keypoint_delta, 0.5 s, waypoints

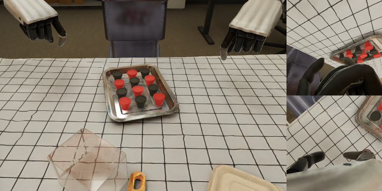R -242 234 532, 24 92 30, 77 0 -64, 33, tips 0 95 118, -10 126 143, -23 81 103, -33 82 79, -50 83 72. L 212 233 472, -52 79 31, -52 -1 -85, 35, tips 16 91 120, 37 120 141, 35 78 87, 45 82 71, 57 85 57. Camera 362, 0 62 79, 100 -1 0

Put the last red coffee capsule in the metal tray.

R492498500494501505506500495t500500500i500500500r500500500 L500500500497500495503500504t500500500i500500500
